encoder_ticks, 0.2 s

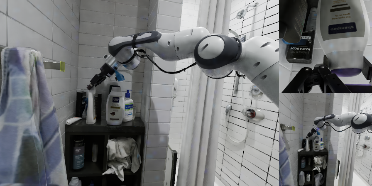R joints 13 44 14 -57 19 130 -49, 792 395 206, 32 56 -77, -87 50 0, 57. Camera -21 526 269, 87 -48 -9, -48 -87 8
2197,2553,2211,1405,2269,3532,1492,57

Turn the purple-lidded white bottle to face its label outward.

2199,2553,2210,1434,2262,3502,1504,18
